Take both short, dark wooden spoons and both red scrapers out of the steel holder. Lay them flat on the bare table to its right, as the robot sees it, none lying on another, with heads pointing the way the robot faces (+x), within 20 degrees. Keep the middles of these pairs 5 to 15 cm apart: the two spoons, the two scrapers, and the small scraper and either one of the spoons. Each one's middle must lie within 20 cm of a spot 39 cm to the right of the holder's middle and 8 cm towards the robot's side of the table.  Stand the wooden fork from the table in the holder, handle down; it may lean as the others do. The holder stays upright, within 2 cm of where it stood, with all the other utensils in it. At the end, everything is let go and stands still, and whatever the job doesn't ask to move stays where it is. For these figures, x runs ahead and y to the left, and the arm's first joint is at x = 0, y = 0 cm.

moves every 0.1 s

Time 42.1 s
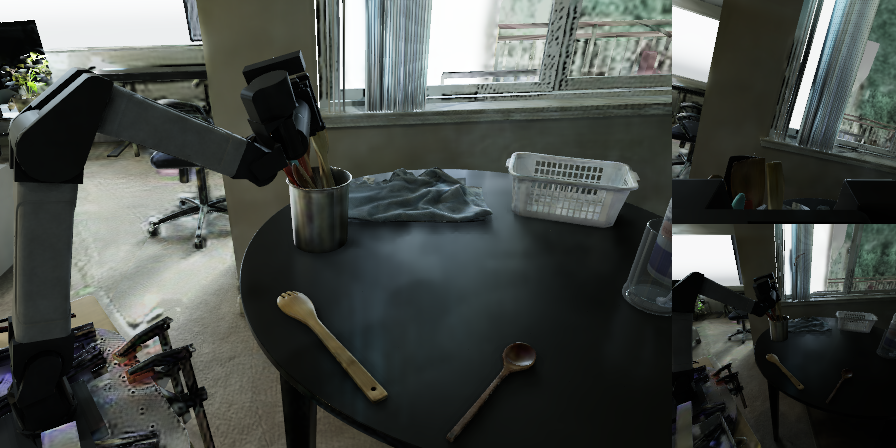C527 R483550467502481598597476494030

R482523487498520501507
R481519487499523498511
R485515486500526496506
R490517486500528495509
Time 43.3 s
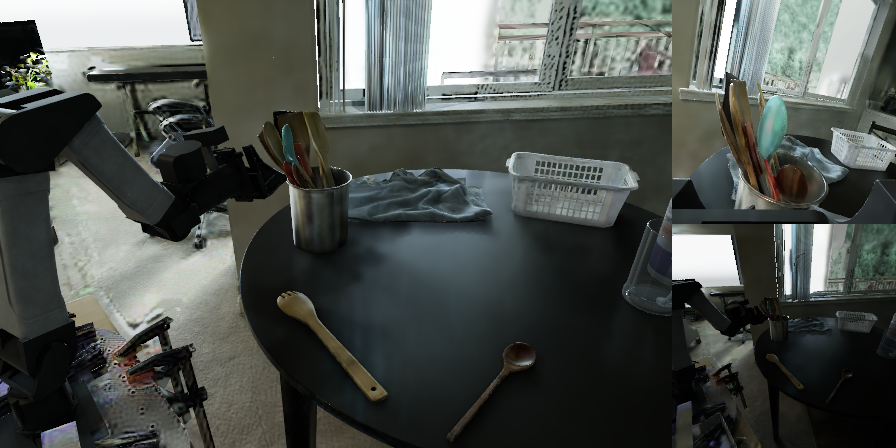C527 R468581464560489579576476439048

R505509490500512498500
R503503492500508498500
R501502493500504498500
R500503494
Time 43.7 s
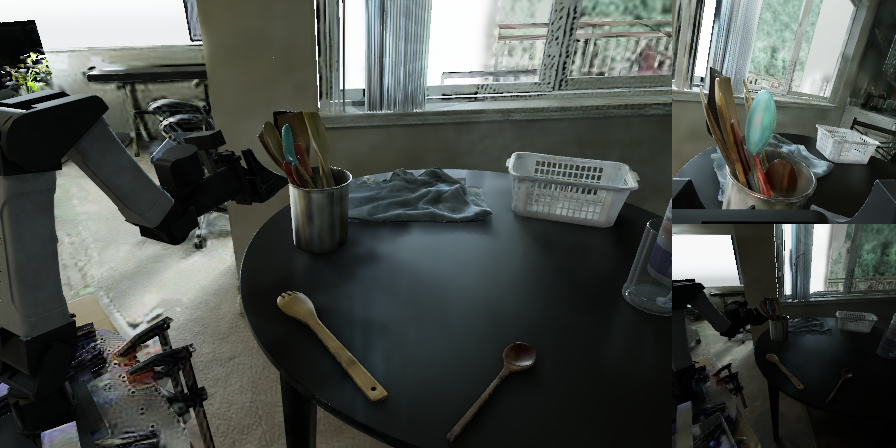C527 R469581463566486574570477433048

R499505495
R499506496
R499507496497500499500
R499506497
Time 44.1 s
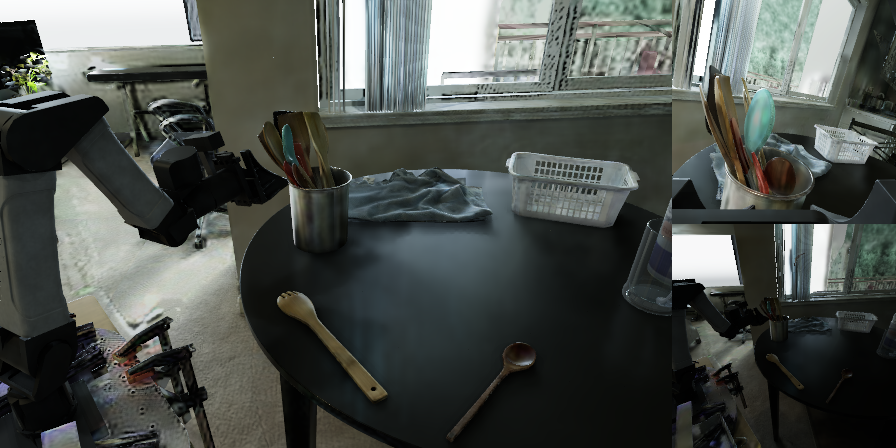C527 R469582462566486574570476433049

R499504498
hold
hold
hold
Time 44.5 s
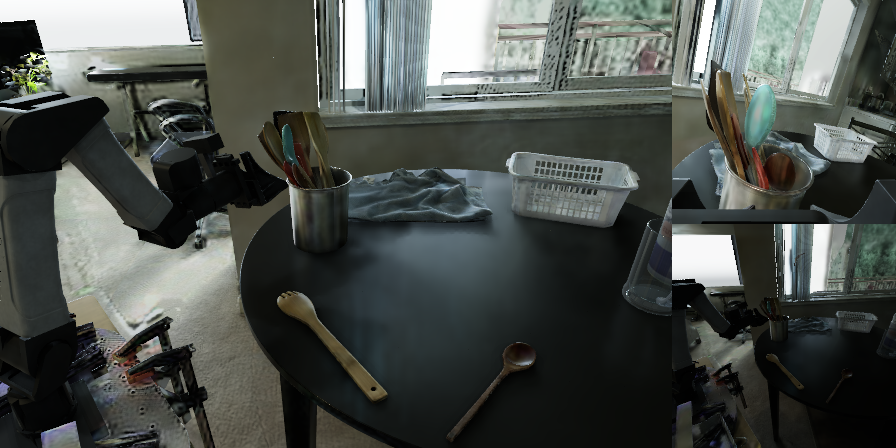C527 R469583461566487574570474433049

hold
R501500500499496500500
R503501498499492500500
R505501497497485499500
R508500494497479499500
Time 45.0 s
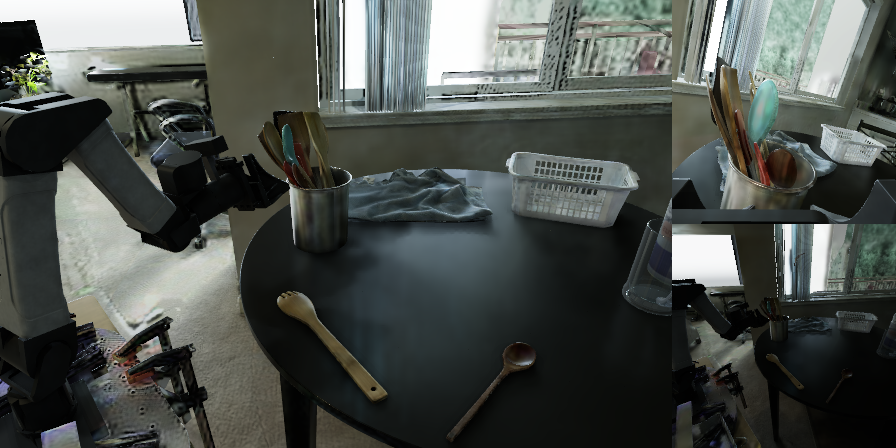C527 R471584460561488578574472439049

R506497496497475498495
R500496499496472498495
R495495503496469499494
R494494505496468499500
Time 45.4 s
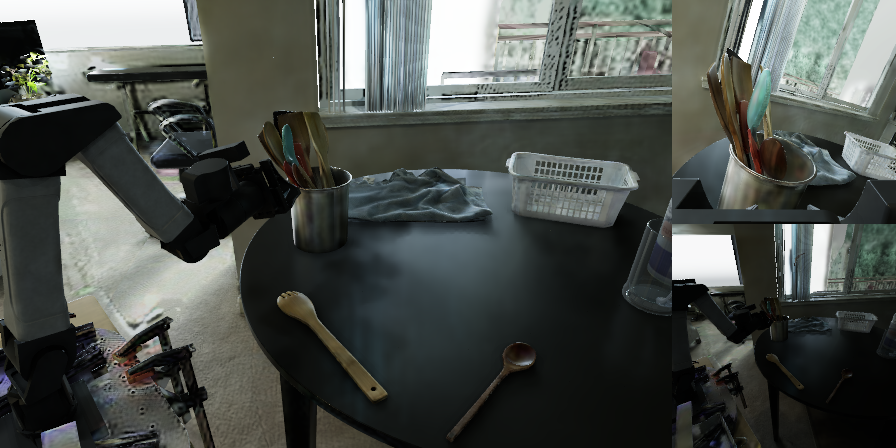C527 R475585457542491590585469457042

R496491506496468499495
R498492507496468499500
R497499508494468500500
R497504507493468501500
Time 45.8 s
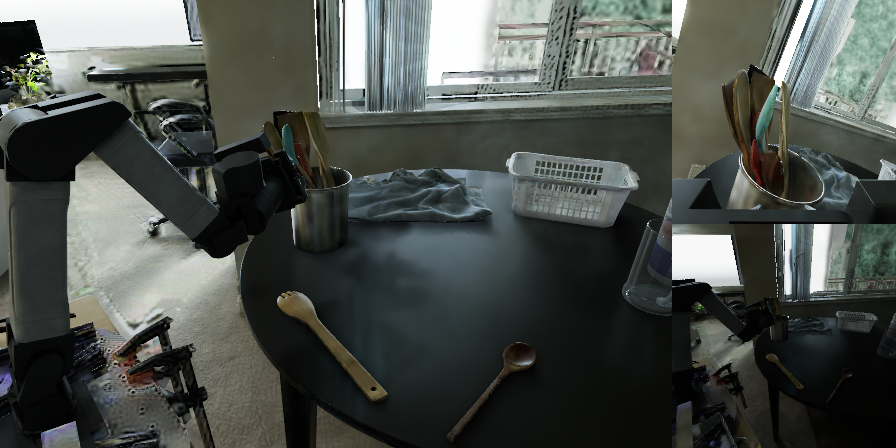C527 R478581458516491598591464481037

R497505506493469502496
R498503505493470502500
R498501504493472501495
R498501503493474501500
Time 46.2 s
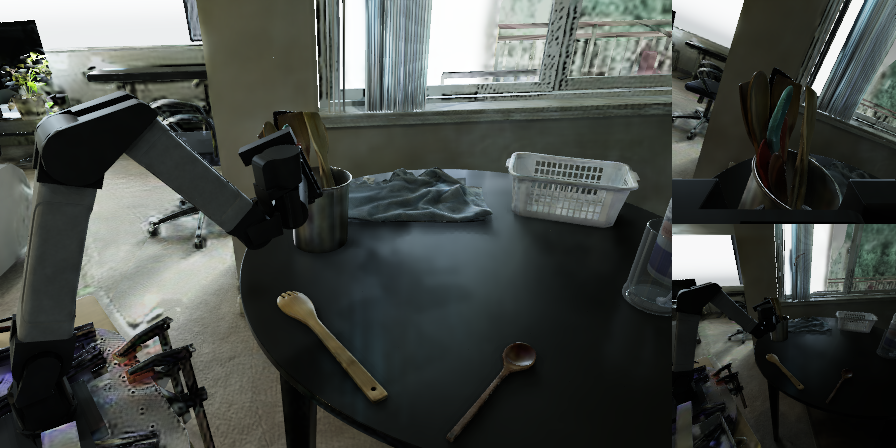C527 R480581460490496599593463508032

R497501501494478501500
R498503500495481502500
R498504498495486503500
R499503497496490503500
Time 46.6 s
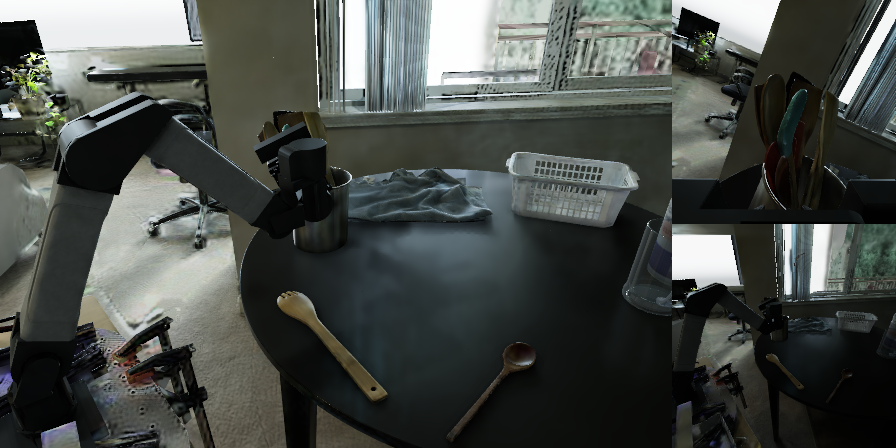C527 R480582462473499596590463524032

R499501497497494502500
R501499497498496501500
R503499498
R504498498
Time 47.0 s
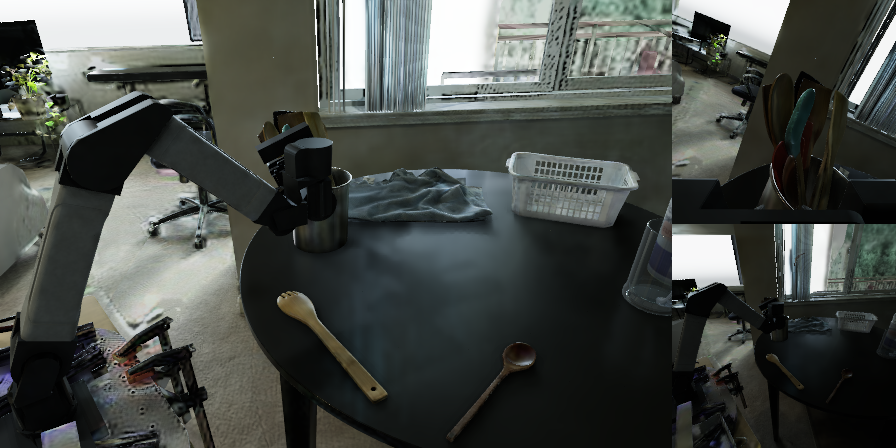C527 R479582461469501595589464529032

R504498498
R503499499
hold
hold
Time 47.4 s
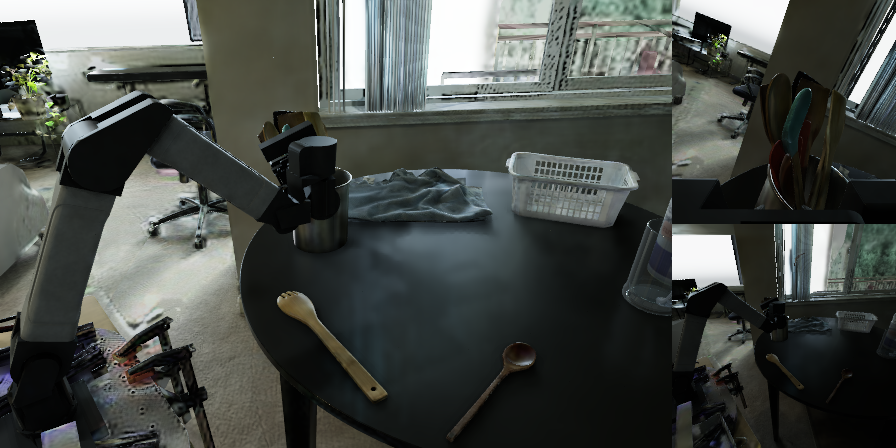C527 R480582461469501595589465529032

hold
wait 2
R499500504
R499500508501499499500
R498501514501498498500
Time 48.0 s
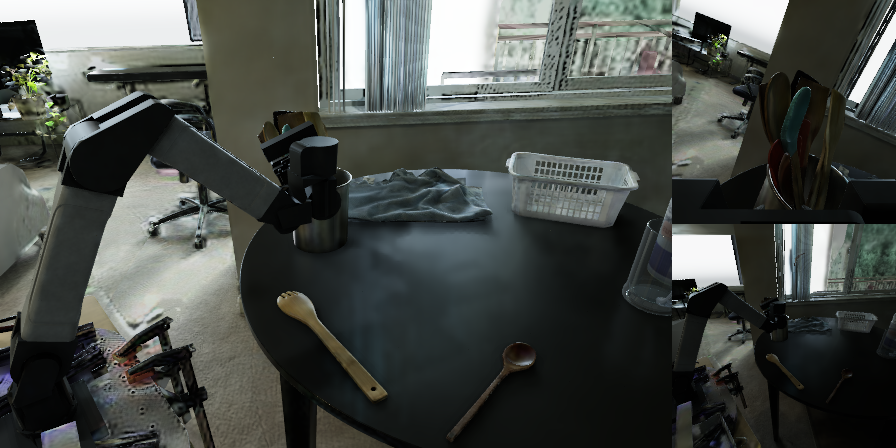C527 R481582461469501595589465529032

R498501518502498497500
R494500521502498497500
R491500523502498497500
R492498521502499497500
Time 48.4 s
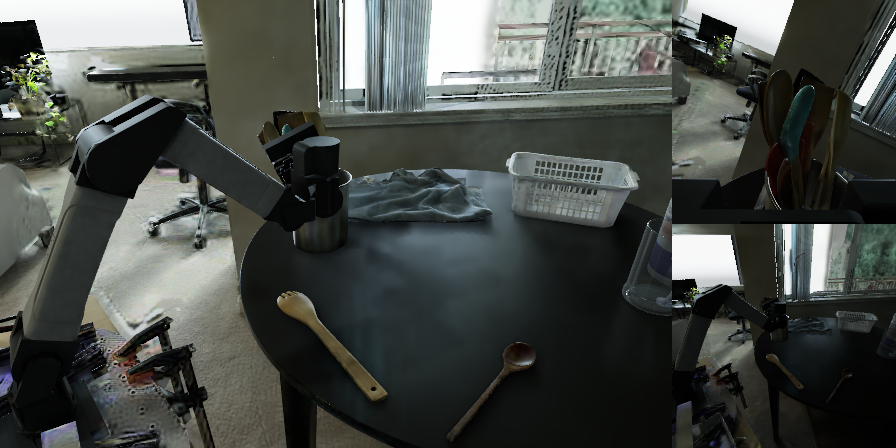C527 R480583466466501594588464532032

R494497520502500497500
R495497518501501497500
R495497517
R495499515
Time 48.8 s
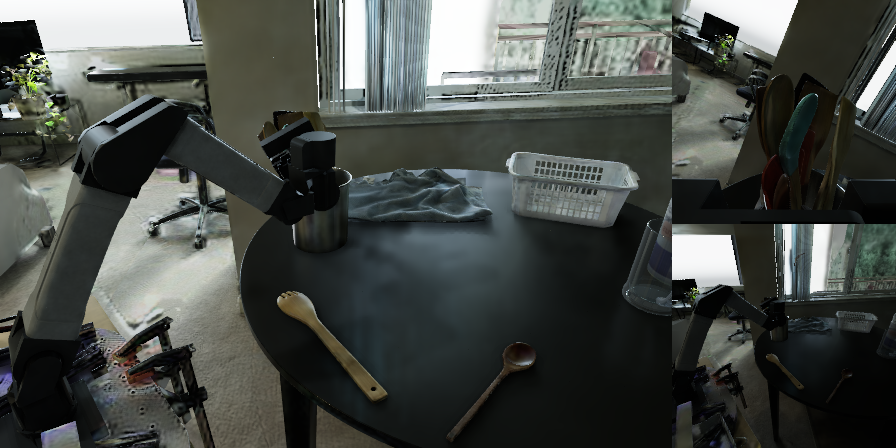C527 R479582470465501594586461532032

R495501514
R496502511
R497503509
R497501506
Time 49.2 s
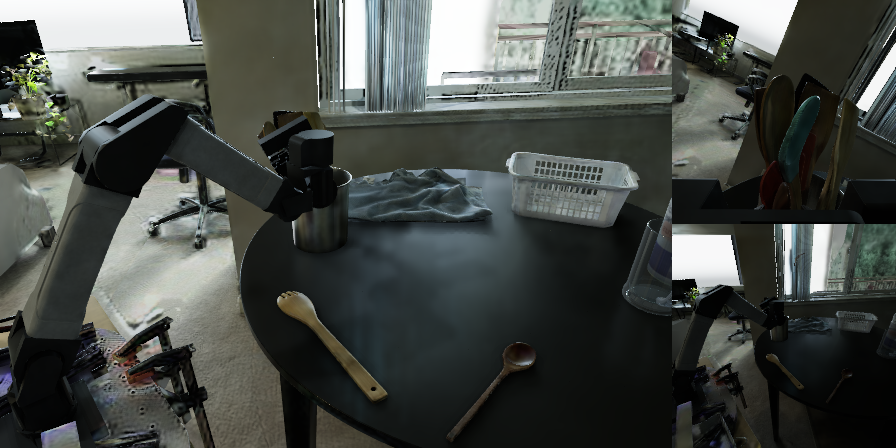C527 R478583473465501594586461532032

R498501505
R498500505
R497500505
R497500504
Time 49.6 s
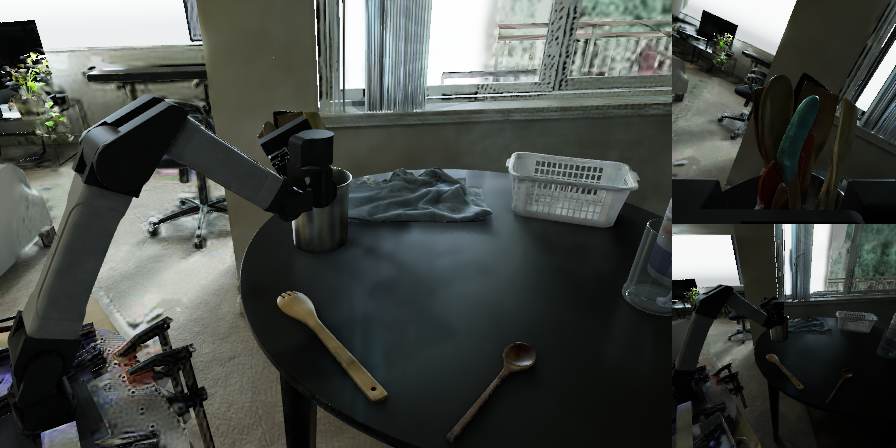C527 R478583474466501594586461532032

R497501504
R498501502
hold
hold
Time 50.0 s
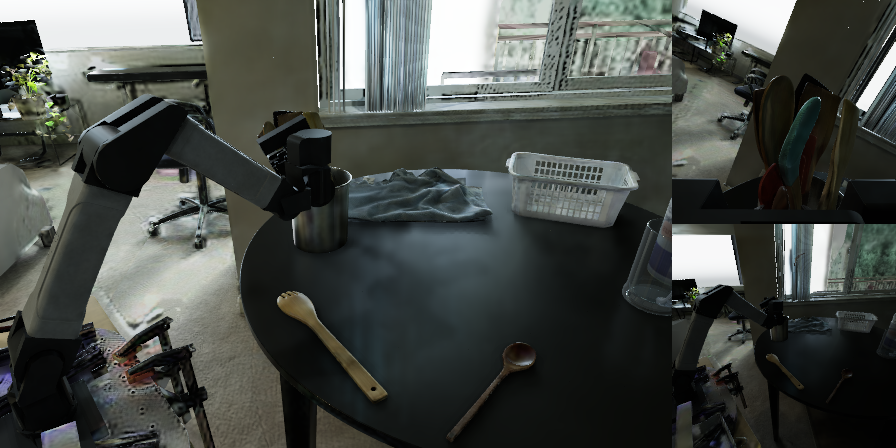C527 R477583474466501594587461532032

hold
R500501500500500500468
R500501500500500500468
R500501500500500500482
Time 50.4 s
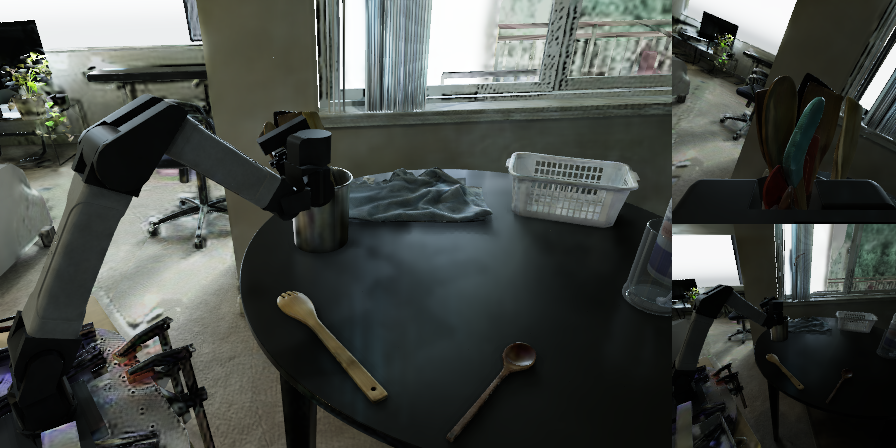C527 R476583475465501594587463533007

R503499499501500499493
R504498498502501498493
R503498499502500498494
R503498499
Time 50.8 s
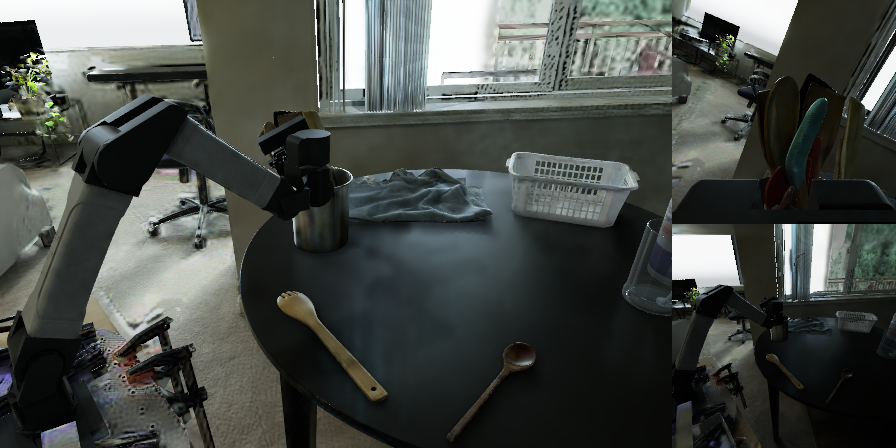C527 R476583475465501594587463533007

R503498499
R503498499
R503498499
R503498499
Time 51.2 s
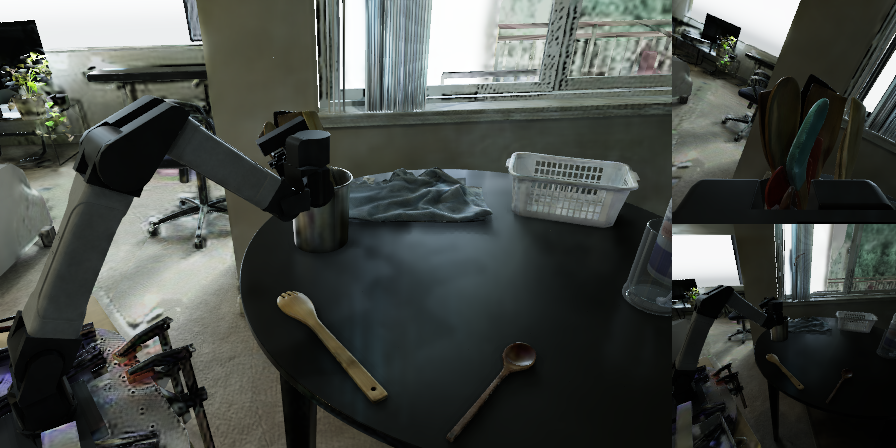C527 R476583475464501593586462534007

R503498499
R503498499
R503498499
R503498499
R503498499
R503498499
R502499499
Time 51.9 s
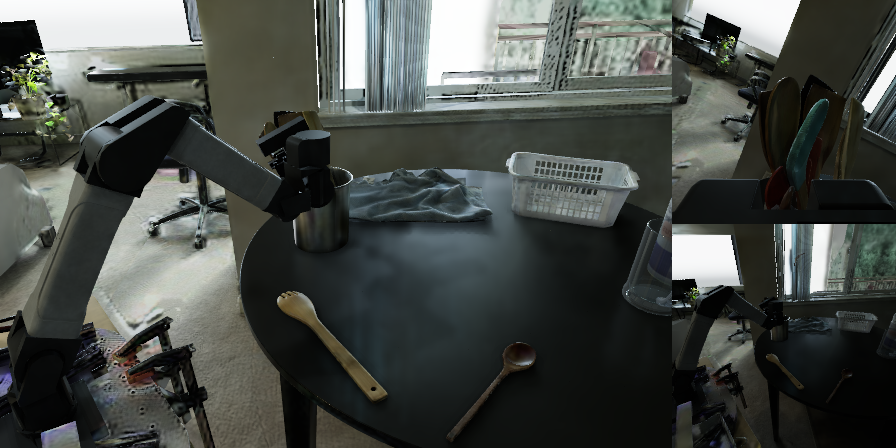C527 R476583475464501593586462533006

R502499500
hold
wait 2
R502496498501500502494
R505492496502499503494
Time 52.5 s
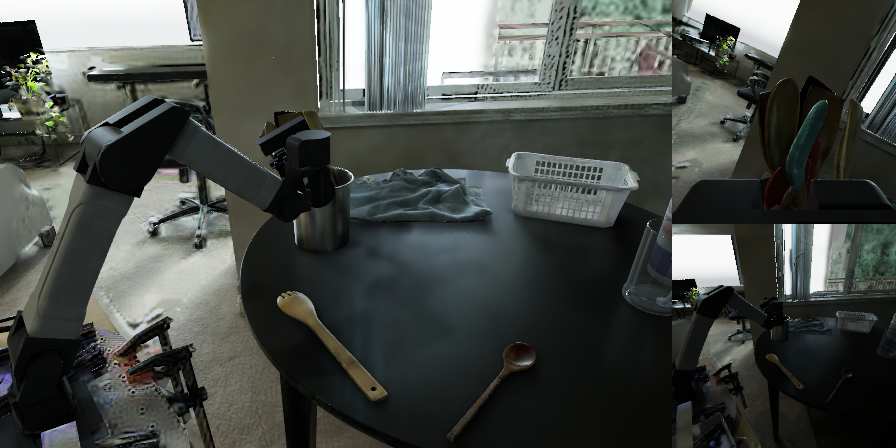C527 R477583475464500593586462533006

R507487493503498506494
R509483490504497508494
R509474489505496509494
R508465489505495510494
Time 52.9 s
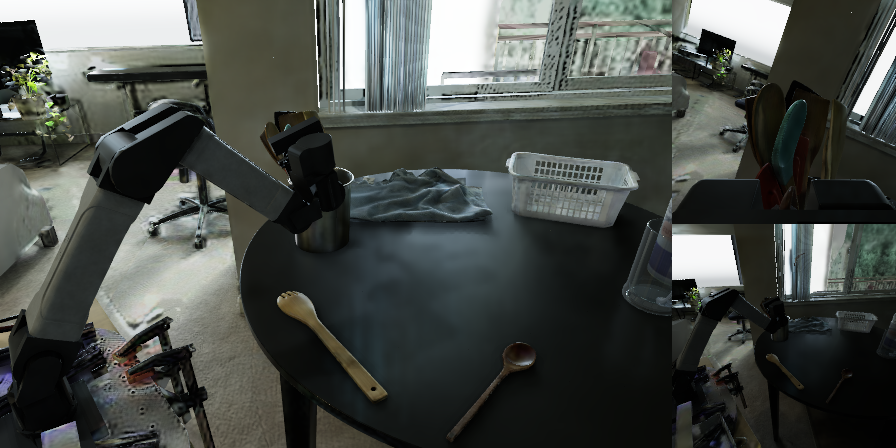C527 R481580472465494593589467532006

R505455491505494509494
R502447492504494509494
R498444492502494509494
R496445492500494509494
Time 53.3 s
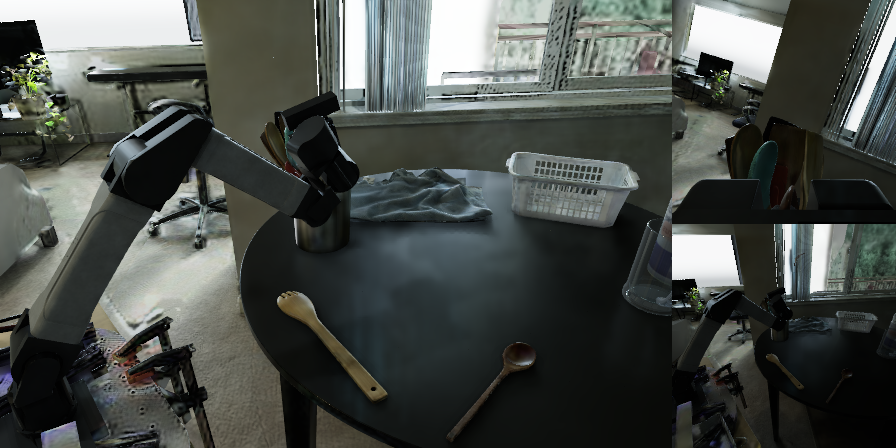C527 R484567470464486592590470531006

R494446493498495509494
R493445493496495510494
R490443494495495509494
R488438493494495509494
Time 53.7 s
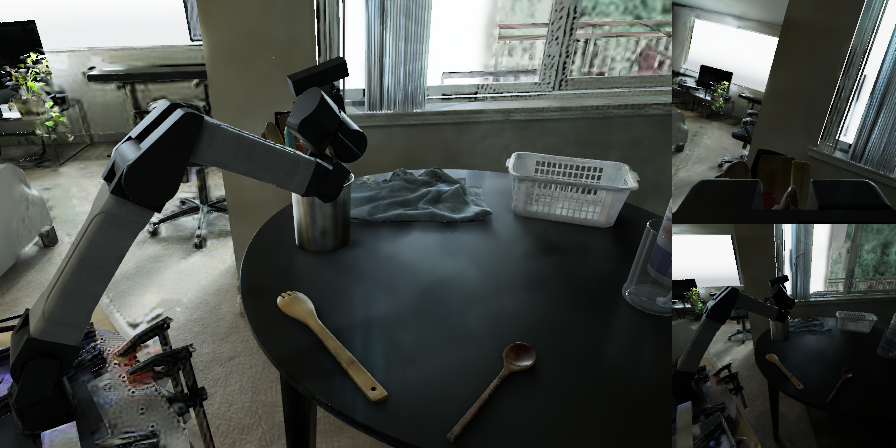C527 R487552468463482591591473531006

R486442493494496509494
R484446493494496508494
R484460495494496508494
R484472498493495509494
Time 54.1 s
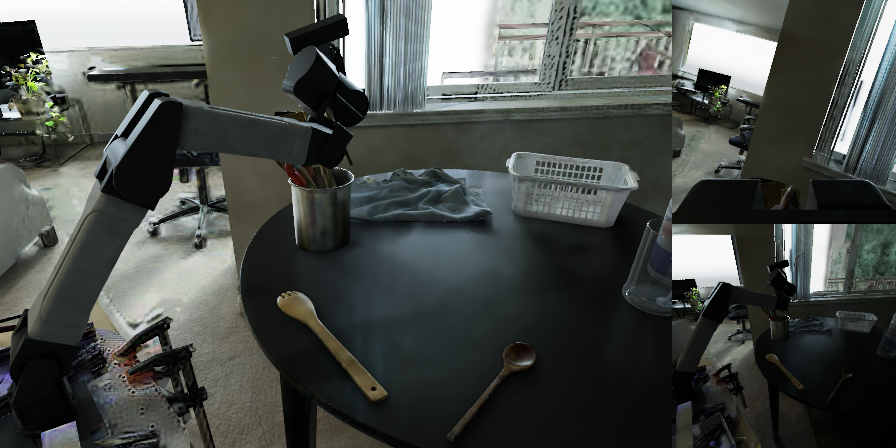C527 R487537466464481591591472531006

R484485500492495510494
R485490500492495509494
R485493500493495508494
R484492500494495507494
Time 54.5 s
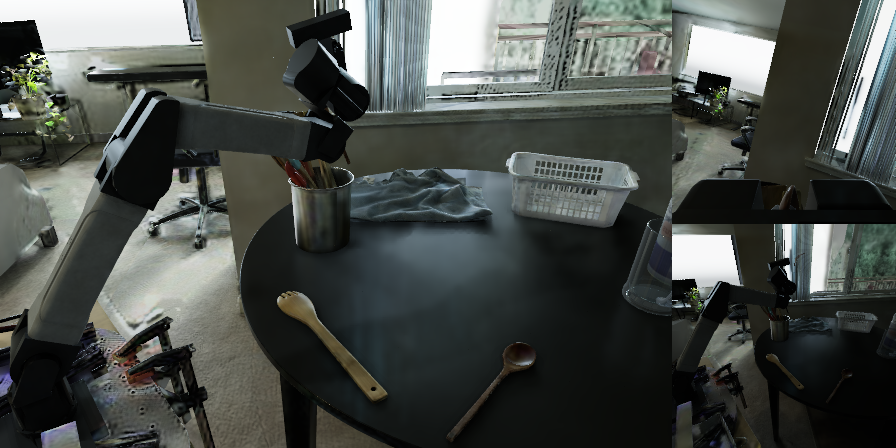C527 R487535466464481591592476531006

R484491500494495506494
R484491500495495506494
R485491500495496504494
R487493499496496503494
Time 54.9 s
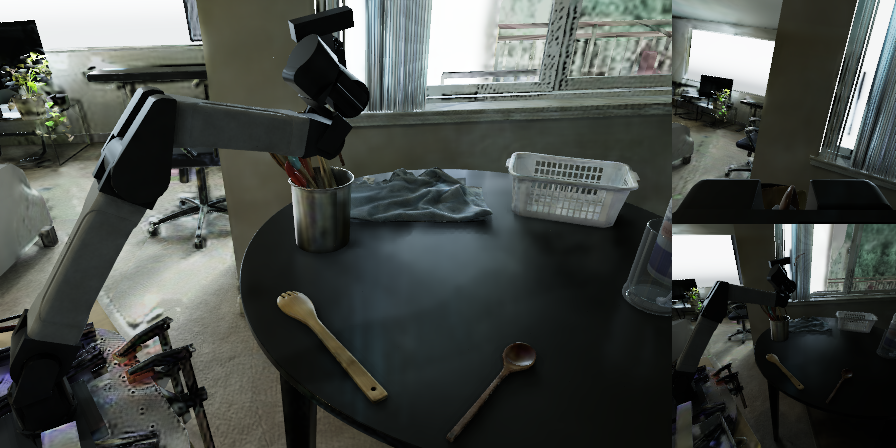C527 R486534465464482591592481533006

R490495499497497501494
R493498501
R496503502
R499505503
